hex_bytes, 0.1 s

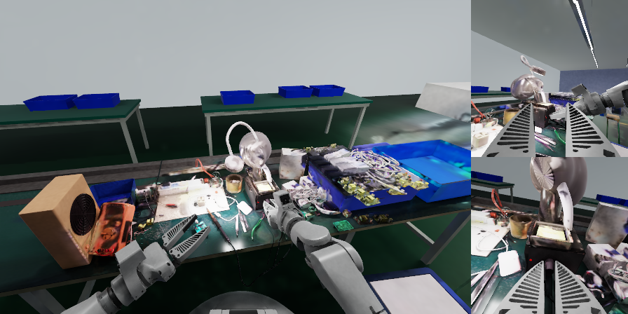R 137 563 584, -18 44 88, 95 -15 27, 17. L -109 462 389, 70 -18 69, 69 -9 -72, 60. Base. Camera 614, 0 50 86, 100 0 0

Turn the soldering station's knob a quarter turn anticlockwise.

8007FF8007817FF706E198008008008008008007DF800800803
